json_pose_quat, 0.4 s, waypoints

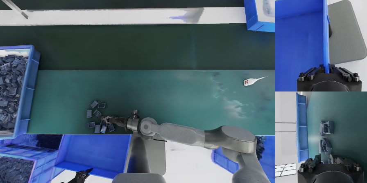R 280 237 20, 14 95 -29, -4 -28 -96, 28. L -54 311 -99, 14 -36 -92, -96 17 -21, 11. Camera 290 3 710, 22 1 -97, 0 -100 -1
{"right": {"position": [0.280, 0.237, 0.020], "rotation": [0.595, -0.800, 0.058, -0.046], "gripper": 0.028}, "left": {"position": [-0.054, 0.311, -0.099], "rotation": [0.062, 0.615, -0.763, 0.188], "gripper": 0.011}}

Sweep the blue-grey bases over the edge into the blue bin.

{"right": {"position": [0.207, 0.266, 0.021], "rotation": [0.596, -0.802, 0.028, -0.020], "gripper": 0.026}, "left": {"position": [-0.054, 0.310, -0.099], "rotation": [0.062, 0.615, -0.764, 0.188], "gripper": 0.000}}
